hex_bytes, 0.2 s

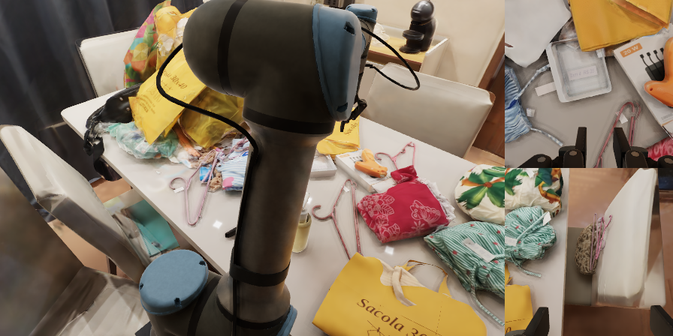R 592 288 101, 32 88 35, 72 2 -70, 88. L 250 513 805, 0 100 0, 99 0 -12, 26. Camera 707, 0 64 77, 100 -1 0

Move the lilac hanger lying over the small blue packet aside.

80080080080080080000082953E8D58067F97FFB3B
